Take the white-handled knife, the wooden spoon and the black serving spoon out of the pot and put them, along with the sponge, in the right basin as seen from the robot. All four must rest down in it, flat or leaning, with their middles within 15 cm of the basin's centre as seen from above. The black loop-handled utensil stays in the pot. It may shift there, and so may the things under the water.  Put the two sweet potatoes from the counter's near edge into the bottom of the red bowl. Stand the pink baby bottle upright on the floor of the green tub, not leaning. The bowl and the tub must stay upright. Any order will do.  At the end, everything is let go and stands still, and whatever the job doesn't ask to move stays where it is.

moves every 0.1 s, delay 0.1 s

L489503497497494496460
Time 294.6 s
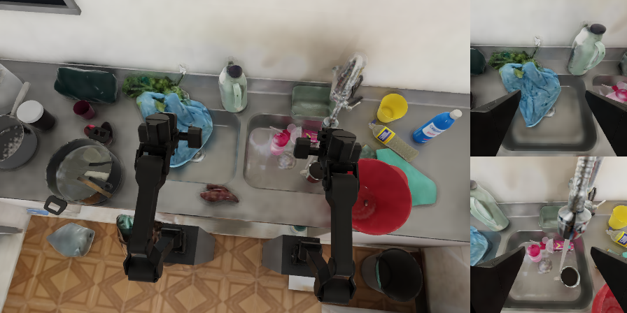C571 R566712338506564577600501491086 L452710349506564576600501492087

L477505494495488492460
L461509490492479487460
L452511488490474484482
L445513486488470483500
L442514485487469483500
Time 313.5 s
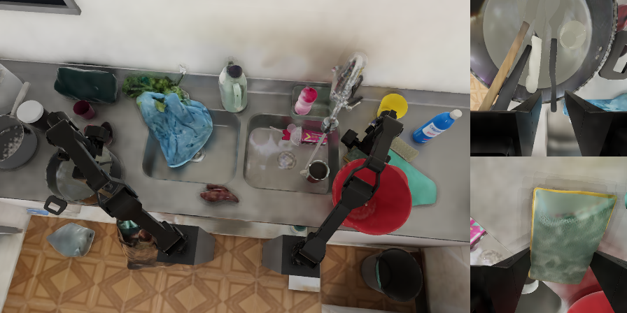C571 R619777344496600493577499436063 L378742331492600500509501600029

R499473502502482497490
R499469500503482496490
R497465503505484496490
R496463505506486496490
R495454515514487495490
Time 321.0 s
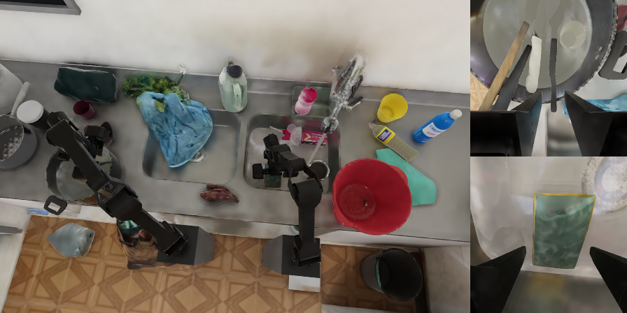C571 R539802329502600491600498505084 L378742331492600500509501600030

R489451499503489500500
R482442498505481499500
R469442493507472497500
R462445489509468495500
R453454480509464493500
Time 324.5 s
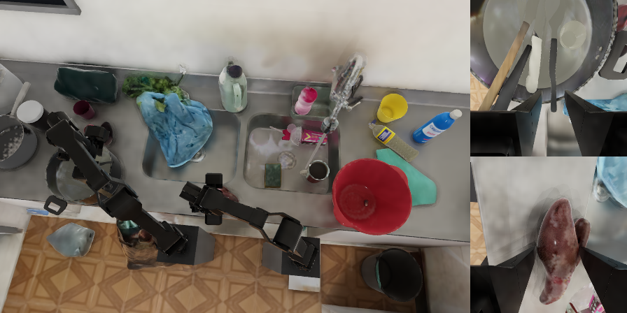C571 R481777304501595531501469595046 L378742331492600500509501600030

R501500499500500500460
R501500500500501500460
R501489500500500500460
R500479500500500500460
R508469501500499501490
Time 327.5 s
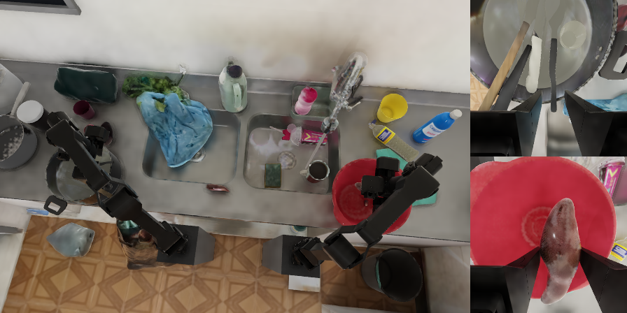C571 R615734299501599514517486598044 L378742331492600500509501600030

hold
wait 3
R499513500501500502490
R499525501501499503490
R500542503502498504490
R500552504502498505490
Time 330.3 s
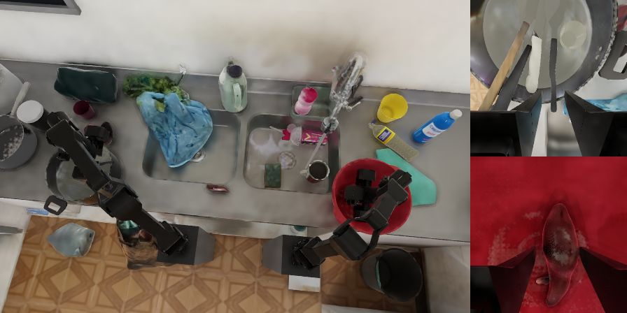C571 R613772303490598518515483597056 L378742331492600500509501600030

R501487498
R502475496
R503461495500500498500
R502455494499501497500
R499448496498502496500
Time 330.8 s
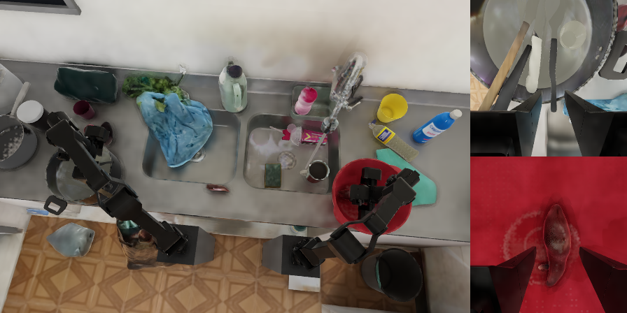C571 R614759301492598518515483597056 L378742331492600500509501600030

R495444497497502496500
R474450503496503498500
R455458508495504500500
R441473513495504501500
R436483513495504501500
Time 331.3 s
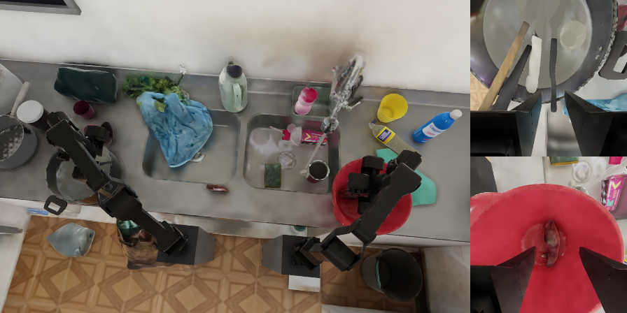C571 R599736304495599510519491598056 L378742331492600500509501600030

R433494512495502502500
R433500511496501502500
R432504510496499501500
R432506508496498501500
R432508507496497501500
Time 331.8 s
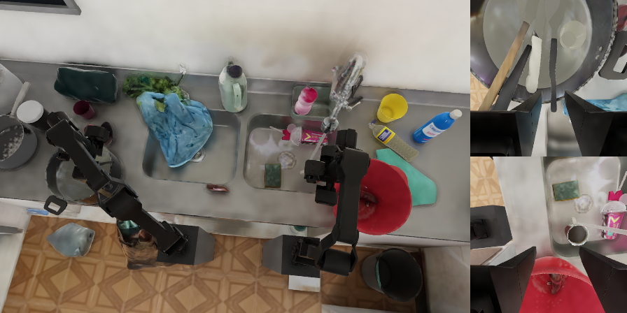C571 R565736309494600503520498598056 L378742331492600500509501600030

R433510505496497502500
R432510504497496501500
R433510504497495500500
R432511503497494500500
R432511502497495500500
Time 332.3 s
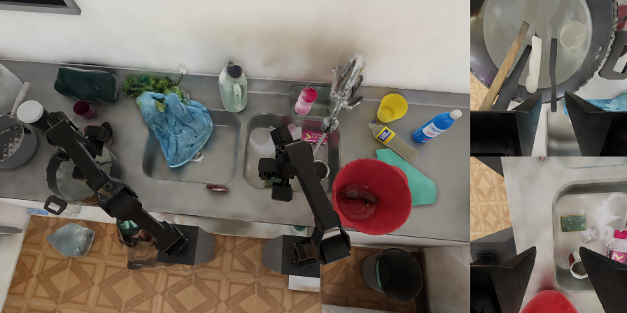C571 R531741312494600496512504599056 L378742331492600500509501600030

R432512501499496499500
R433514500500497499500
R434518500501497499500
R435520499501498498500
R442527499
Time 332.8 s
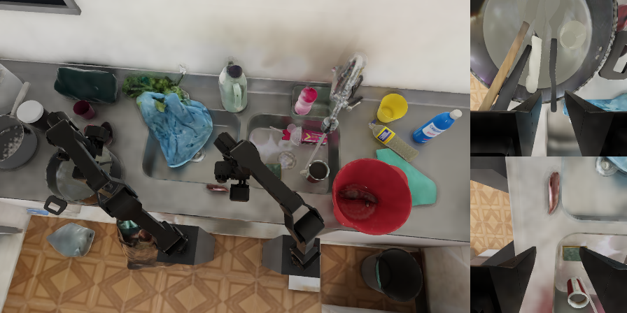C571 R498750312497600496506505600056 L378742331492600500509501600030

R449532499502500498500
R466531499
R479526500
R492514501
R498505500
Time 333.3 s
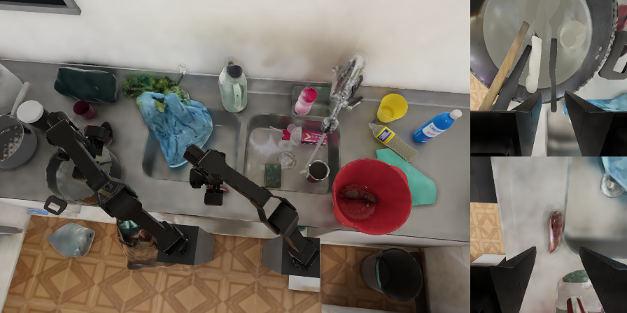C571 R482763312499600498506502600056 L378742331492600500509501600030

hold
hold
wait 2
R500511500
R501523500
R502525500
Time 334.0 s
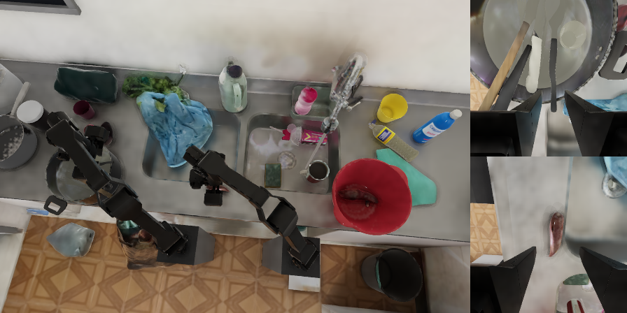C571 R483767312499600498506502600056 L378742331492600500509501600030

R502522500501500499500
R501518500
R500516500
R500514501
R500514500
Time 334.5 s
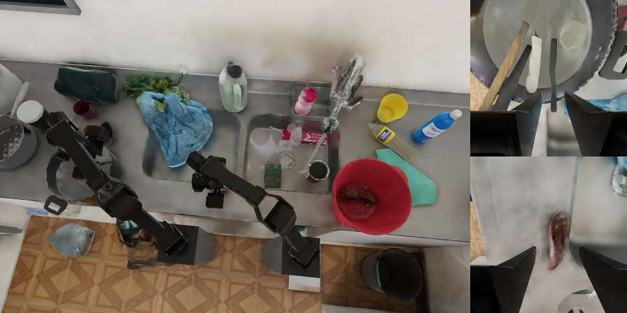C571 R483776312500600499505501600056 L378742331492600500509501600030

R500509500
R500503500
hold
hold
R500500500500500500460
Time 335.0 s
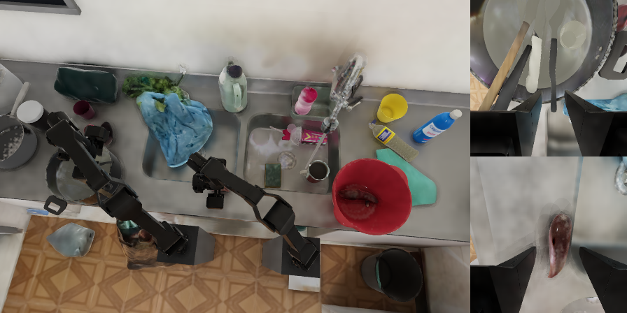C571 R483779312500600499505501600056 L378742331492600500509501600030

R500499500500500500460
R500499500500500500460
R500499500500500500479
R500500500500500500482
R500500500500500500482
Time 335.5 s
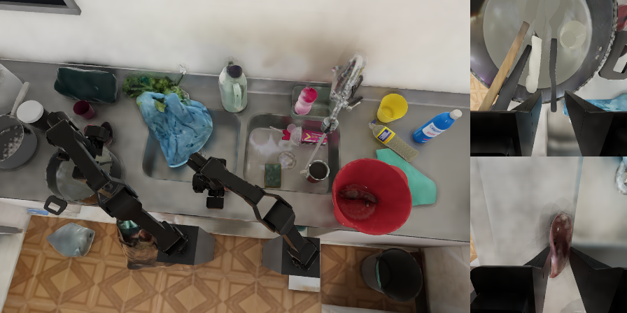C571 R483778312500600499505501600019 L378742331492600500509501600030

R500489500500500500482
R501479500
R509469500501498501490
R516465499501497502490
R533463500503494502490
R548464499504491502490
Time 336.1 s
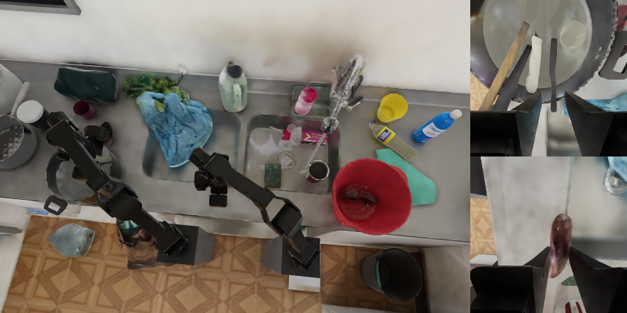C571 R489764312498600500502500600019 L378742331492600500509501600030

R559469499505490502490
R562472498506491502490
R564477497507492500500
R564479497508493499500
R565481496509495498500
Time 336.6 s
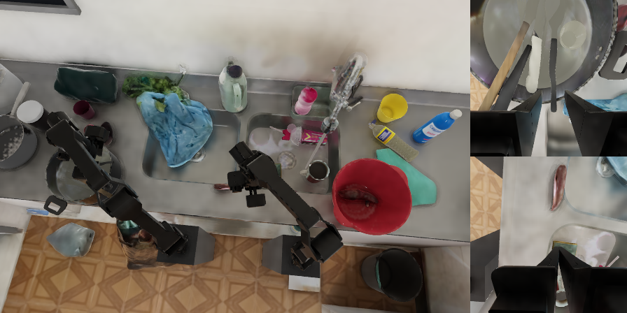C571 R520749311494599511487489598000 L378742331492600500509501600030

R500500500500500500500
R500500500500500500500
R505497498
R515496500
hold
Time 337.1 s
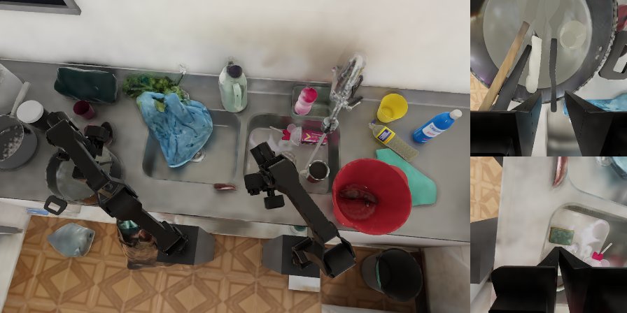C571 R527747311495599514484486598000 L378742331492600500509501600030

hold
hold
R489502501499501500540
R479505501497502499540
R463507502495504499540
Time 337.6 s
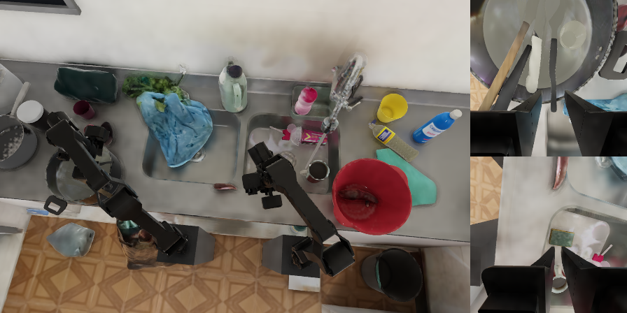C571 R523748311495599512486487598030 L378742331492600500509501600030

R455510502494505499524
R448514502494505498506
R445516503494505498500
R450521503494505499500
R458524503495504499500
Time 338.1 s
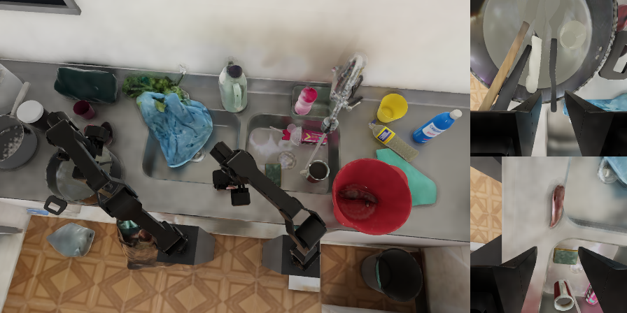C571 R498755312499600502495498600054 L378742331492600500509501600030

R472523502496503499500
R482520501498502499500
R492511501
R497504501
hold
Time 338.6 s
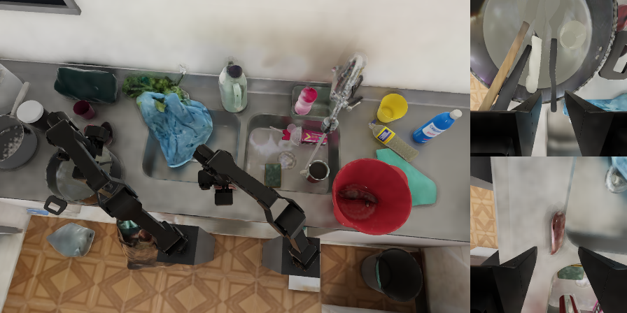C571 R490763313500600499497502600054 L378742331492600500509501600030

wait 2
R500511500
R500523501
R500525502
R500522502
R500517501
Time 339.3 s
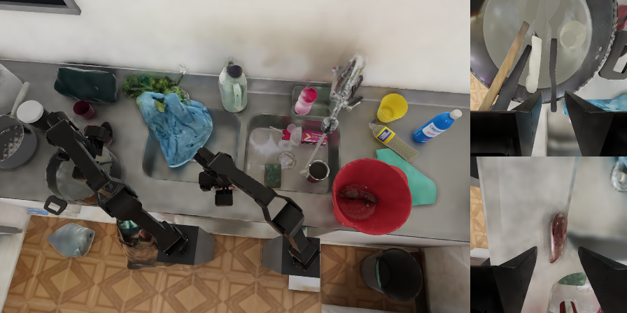C571 R490772313500600499497501600054 L378742331492600500509501600030

R500516500499501501500
R500515500
R501515501
R500509500
R500503500
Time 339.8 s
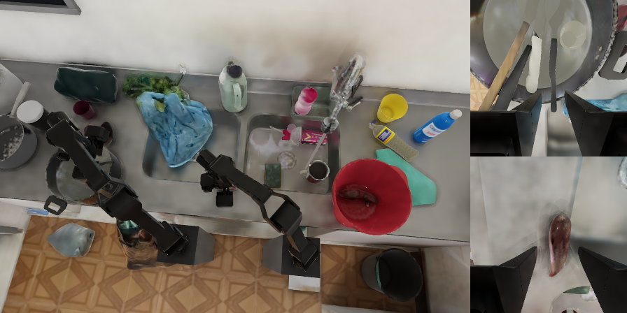C571 R490779313500600498498502600054 L378742331492600500509501600030

hold
hold
R500500500500500500460
R501500499500500500460
R500500500500500500461
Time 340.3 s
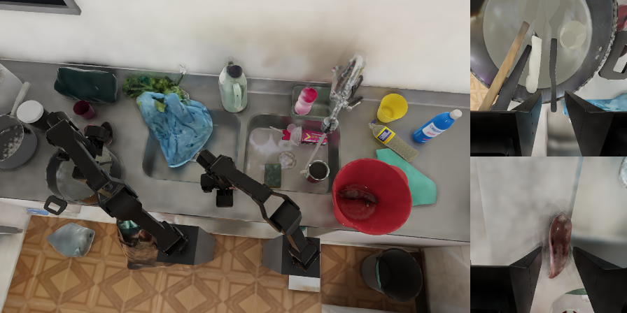C571 R490779313500600498498502600021 L378742331492600500509501600030

R500499500500500500480
R499499500500500500482
R500500500500500500482
R501490500500500500482
R502481500
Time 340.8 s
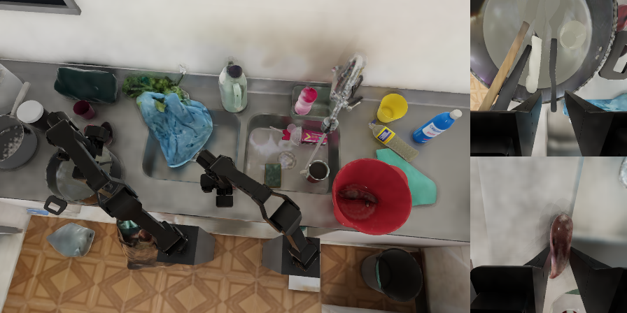C571 R490778313499600498498502600019 L378742331492600500509501600030

R507471500501499501490
R513466499502497501490
R530463499503494501490
R544461499505493502490
R555467499506492502490
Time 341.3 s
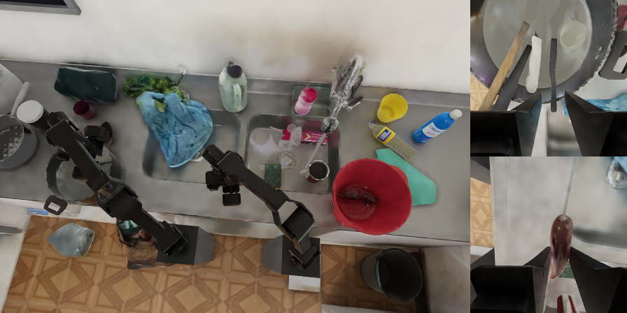C571 R501761313497600501491498600019 L378742331492600500509501600030

R558471498507492501490
R560475496508493500490
R561476495509495499490
R562477494509496498490
R562477493510496497490
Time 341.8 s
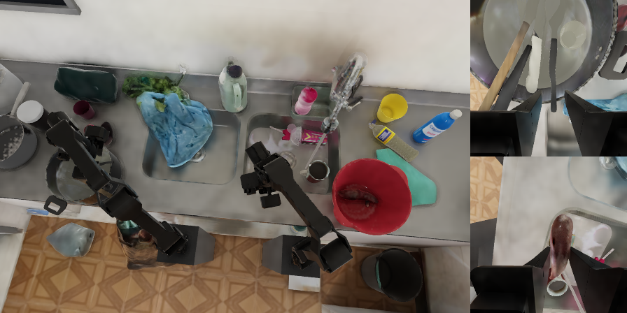C571 R531747311496599514481485597019 L378742331492600500509501600030

R562478491509498495490
R562479490508499493490
R562478489505500492490
R562478488503500491490
R563479488500501491490
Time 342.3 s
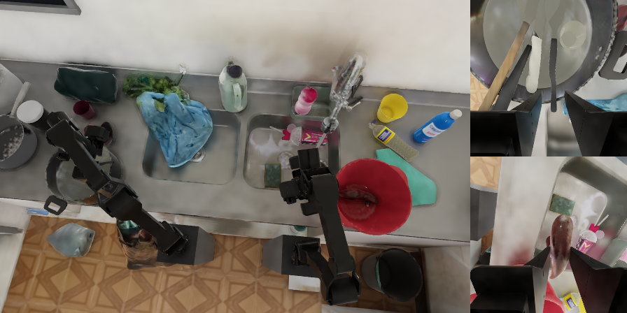C571 R562736306506597525476477594019 L378742331492600500509501600030

R563482487496502491490
R564484488492502491490
R564486488490501492490
R565488488488500494490
R565491487486500495490
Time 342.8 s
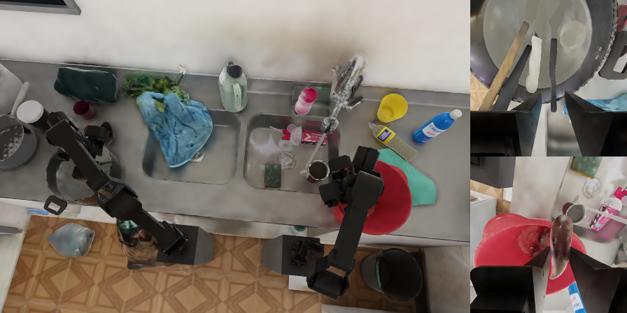C571 R594728300519597512476493597019 L378742331492600500509501600030

R561499488486499497490
R556506489487498498490
R539513492490497500490
R526516495493498500490
R512510499
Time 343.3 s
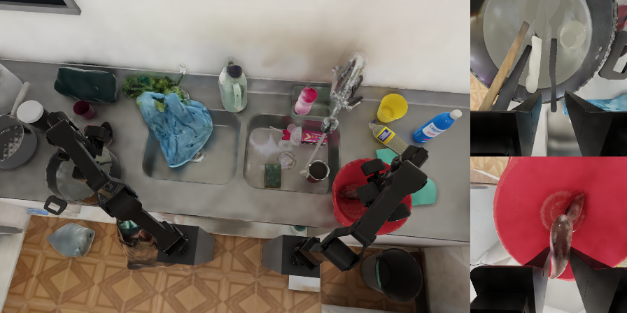C571 R618732295521598494473512596019 L378742331492600500509501600030

R504504499
hold
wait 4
R500513500497500501490
R501525499494500501490
R502545497489500503490
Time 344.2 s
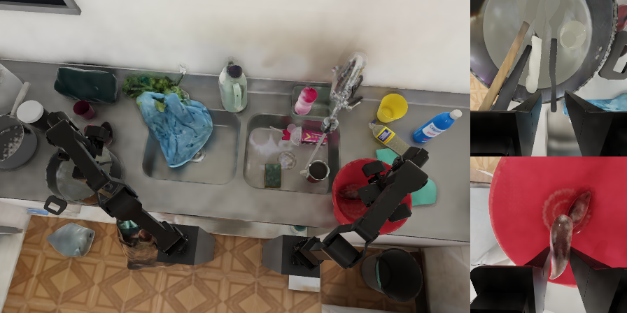C571 R619738295520597489472516595019 L378742331492600500509501600030

R503556496487500503490
R502559495487500503490
R503554494489500502490
R503544495492500502490
R503536495494500501490
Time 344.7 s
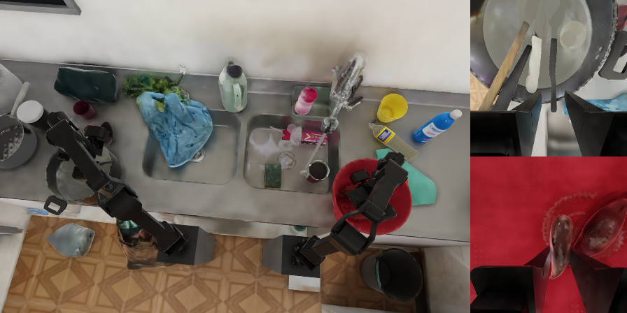C571 R620764292515594471471533590019 L378742331492600500509501600030

R502526496496500501490
R502520496
R502514497
R502513496
R501508497
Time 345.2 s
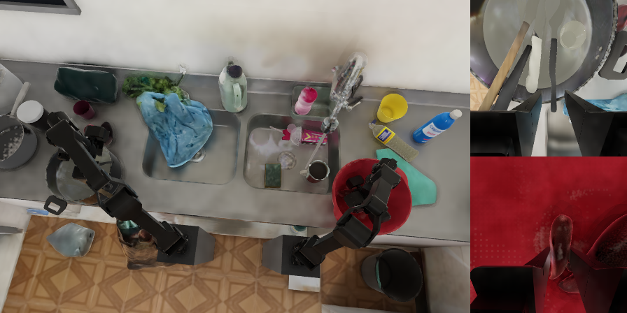C571 R620773290514593467471536589019 L378742331492600500509501600030

R501503499
hold
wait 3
R500500501500500500514
R500500500500500500514
R501499500500500500513
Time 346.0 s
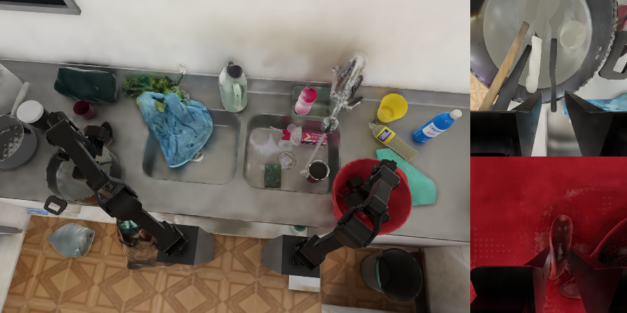C571 R621774290515593467471535589035 L378742331492600500509501600030

hold
R498487504
R495475506501500499500
R495462508505500499500
R496454508508500498500
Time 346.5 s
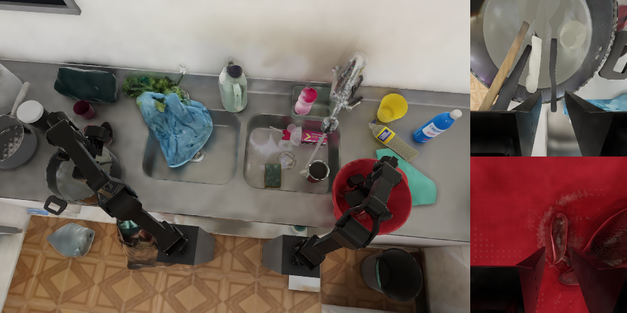C571 R620765292516594469471534589031 L378742331492600500509501600030

R497447507510500498500
R497444505511500497500
R499442503511500494500
R499442501510500491500
R500454500508500492500
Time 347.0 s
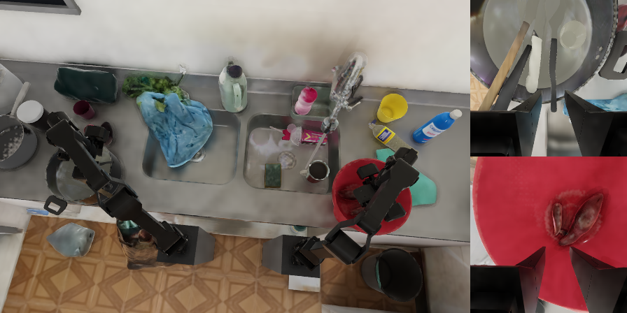C571 R619738294523596486473520594031 L378742331492600500509501600030

R500466499505500494500
R500484500502500497500
R500494500
hold
hold
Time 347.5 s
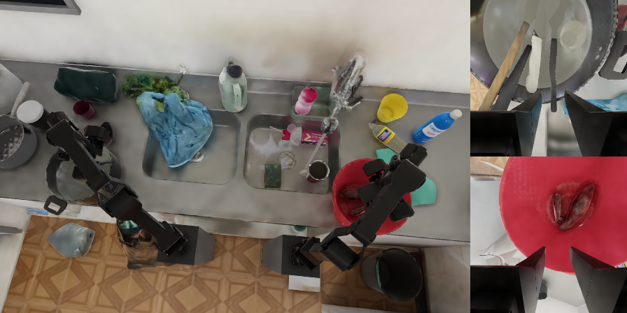C571 R619729294529595491474517595031 L378742331492600500509501600030

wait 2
L498508501499500499500
L496516502500500497500
L495521502500500496500
L496521501499500496500
L497518501499501497500
L498516500499500497500
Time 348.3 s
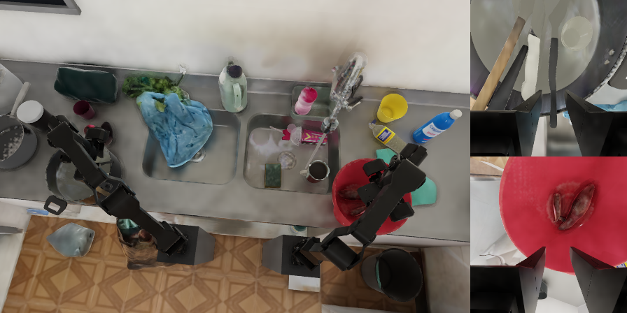C571 R619729294529595491474517595031 L376750331496600499509502600030

L498515500
L498514501500500498500
L499509500
L500503500
hold
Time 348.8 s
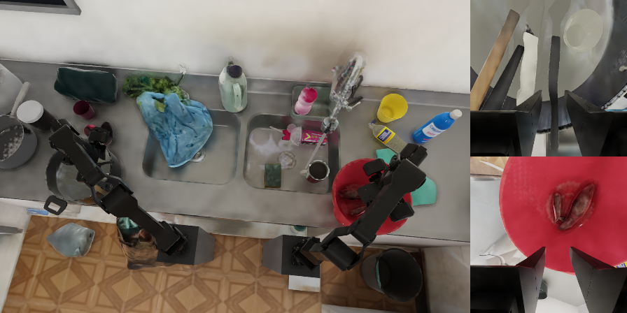C571 R619729294529595491474517595031 L375755331499600499509502600030

hold
hold
L500500500500500500471
L500499500500500500471
L500499500500500500485
L500499500500500500491
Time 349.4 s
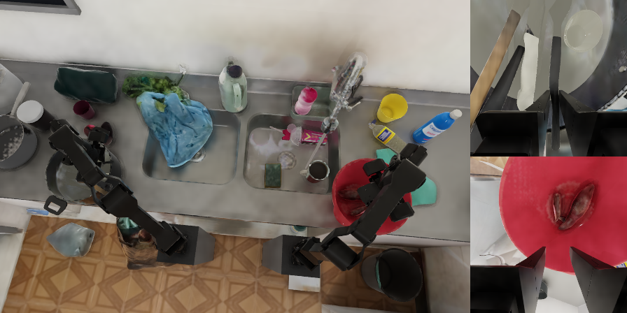C571 R619729294529595491474517595031 L375755331499600498509502600010

L504489500500500504491
L506480499501500507491
L510473499501500510491
L511471498501499511491
L515464498501499515491
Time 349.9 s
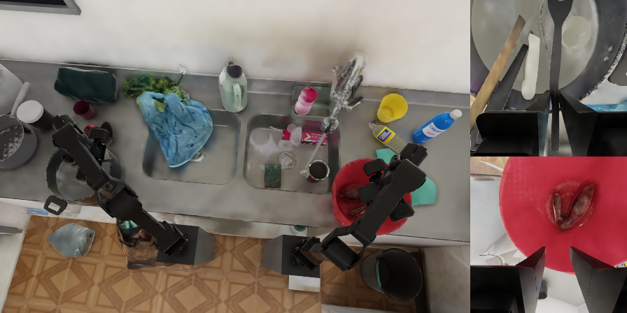C571 R619729294529595491474517595031 L378745331487599500509501600010

L518459498502499519491
L517464498502500517491
L513472498501500514491
L506486498500499507491
L502495499
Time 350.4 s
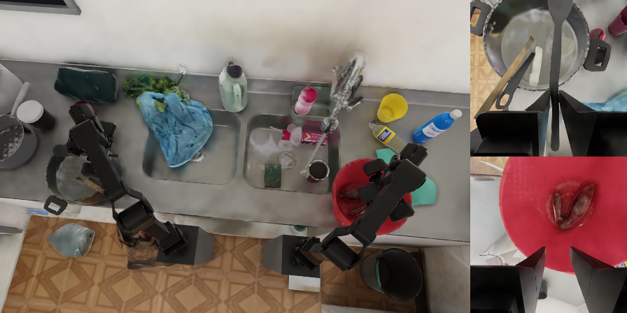C571 R619729294529595491474517595031 L385730331462593502509501600010

hold
hold
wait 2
L513498498500508500491
L527495497501516500491
L545493495502527500491
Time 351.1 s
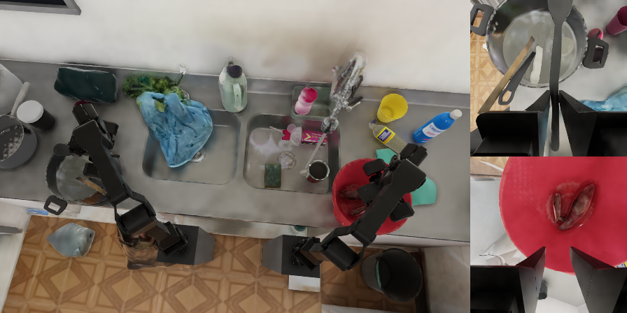C571 R619729294529595491474517595031 L390729330463593506519501598010

L556492494503533500491
L563495494503538500491
L563497494504539500491
L561501495503539500491
L560503497503540501491
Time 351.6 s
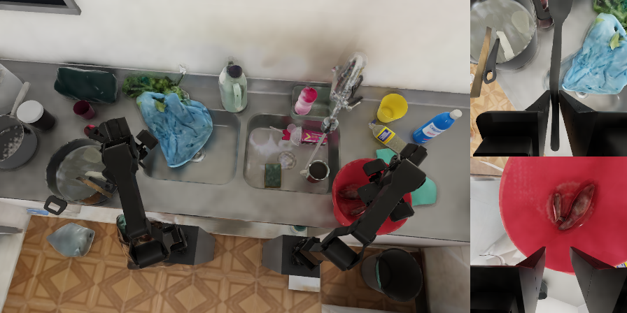C571 R619729294529595491474517595031 L420726326477592532573495568010

L559505500502540502491
L558506501502540502491
L559509503500539503491
L559510506500539504491
L561512509500539506491
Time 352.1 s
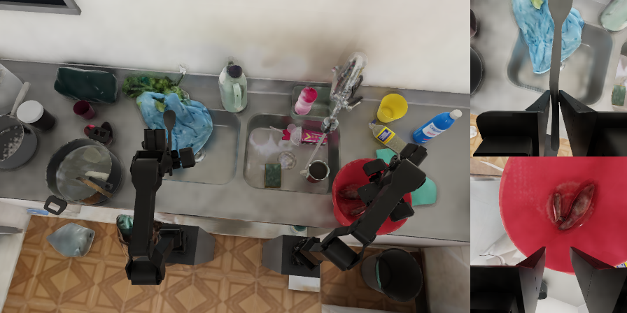C571 R619729294529595491474517595031 L449730327500591542600498505010

L562514511500539506491
L565517514500539506491
L565518517501538507491
L566520519502536506491
L565522520502534505491
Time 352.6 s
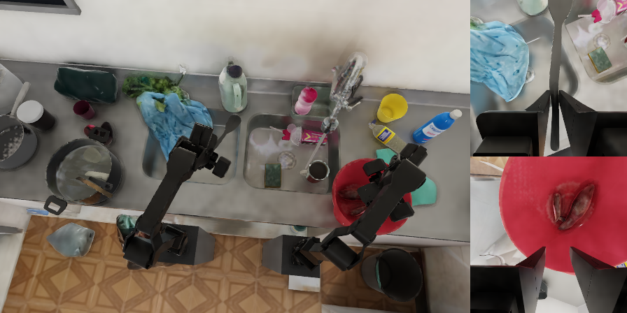C571 R619729294529595491474517595031 L481739334517591537581508442010

L563524521502532504491
L562526522502532503491
L561528523502531501491
L559529524502530500491
L558532524502530499491
